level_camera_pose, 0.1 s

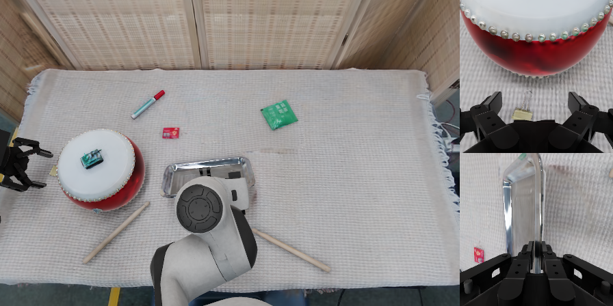R -62 733 206, -4 94 34, 11 35 -93, 9. L -545 801 291, 57 82 1, 3 -1 -100, 85. Camera 871, -1 92 39, 100 1 0
R484683301496594534511535407009 L364700323557582501503499400085

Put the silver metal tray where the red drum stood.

R483692302494594534515535407000
